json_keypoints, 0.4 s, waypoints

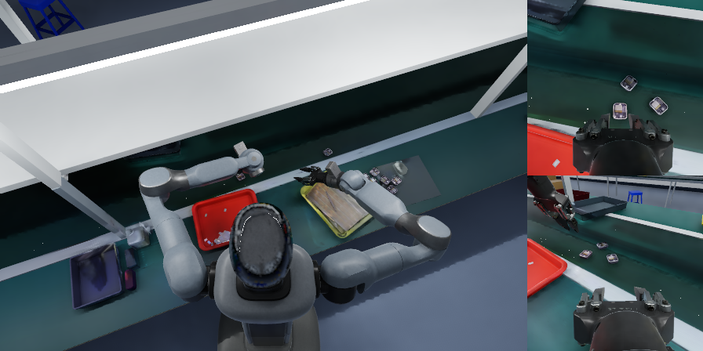R 549 -157 121, 47 67 -57, 82 -58 0, 53. L 568 116 131, 39 23 -89, 51 -86 0, 34. Camera -168 -18 1362, 50 2 -87, 0 -100 -2
{"right": {"points": [492.1, -237.1, 189.7, 519.0, -135.8, 120.9, 578.7, -177.9, 121.0]}, "left": {"points": [521.1, 89.2, 238.1, 582.0, 93.2, 131.3, 554.7, 139.6, 131.1]}}

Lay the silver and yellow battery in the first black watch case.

{"done": true}
